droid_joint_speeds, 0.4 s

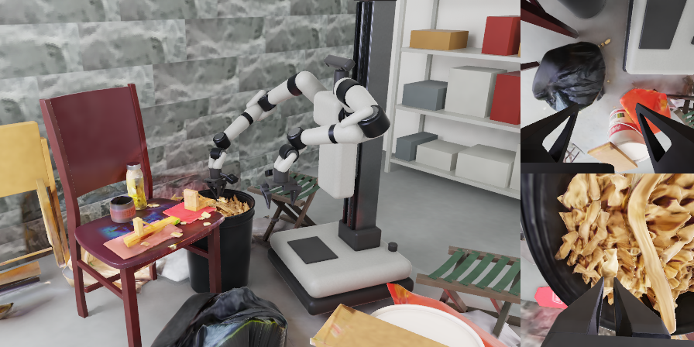R joints -42 57 -59 -83 -27 -18 -59, 414 -282 -50, -6 9 -99, 82 58 0, 14. L joints -55 73 -74 -141 -6 58 -58, 307 182 87, 0 0 -100, -100 -1 0, 89. Camera 913 1639 779, -32 -88 -34, -94 34 0

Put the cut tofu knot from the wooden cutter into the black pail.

[0.16, -0.06, 0.14, 0.06, -0.12, -0.04, 0.00, 0.90, 0.00, 0.00, 0.00, 0.00, 0.00, 0.00, 0.00, 0.01]
